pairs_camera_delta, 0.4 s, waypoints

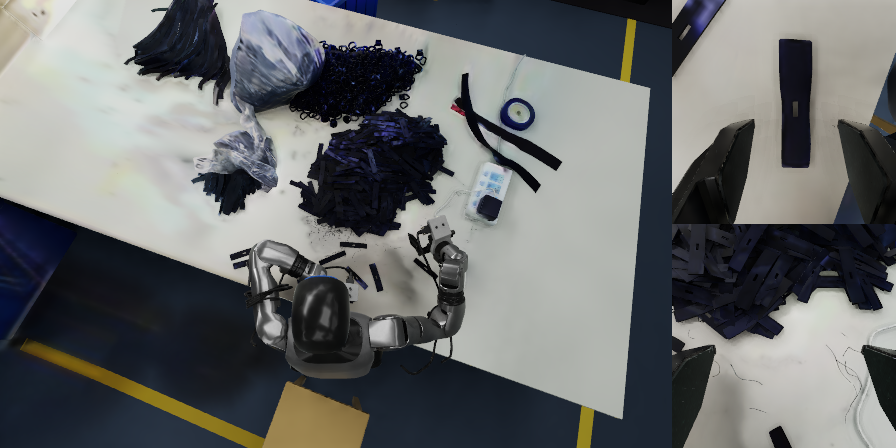R 260 20 1022, -30 -46 84, 93 -34 15, 82. L 4 229 1076, 29 35 89, -9 94 -34, 47. Camera 1133, -1 -32 -95

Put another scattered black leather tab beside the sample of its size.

R: position x=+0 y=+0 z=+0 | L: position x=+1 y=+12 z=+30 rotation rx=+0.5 ry=-0.1 rz=-1.0 grip=+1
